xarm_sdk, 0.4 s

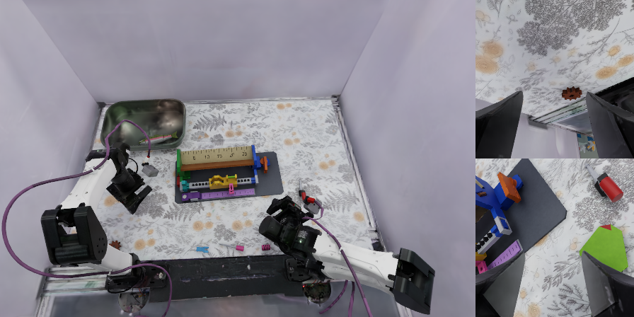R 204 -207 88, 87 -23 -44, -44 -76 -47, 68. L 233 343 92, -9 -1 -100, -65 -75 7, 74. Camera -81 -27 966, 48 -3 -88, -4 -100 1
right.set_servo_cartesian([203.6, -206.8, 87.7, -132.6, -49.8, -69.4])
right.set_gripper_position(617)
left.set_servo_cartesian([232.6, 343.1, 91.5, 176.2, 3.4, -41.2])
left.set_gripper_position(665)

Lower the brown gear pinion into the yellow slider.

right.set_servo_cartesian([203.7, -206.8, 87.9, -132.5, -49.8, -69.5])
right.set_gripper_position(620)
left.set_servo_cartesian([185.3, 376.1, 78.2, 178.4, 8.9, -25.6])
left.set_gripper_position(672)
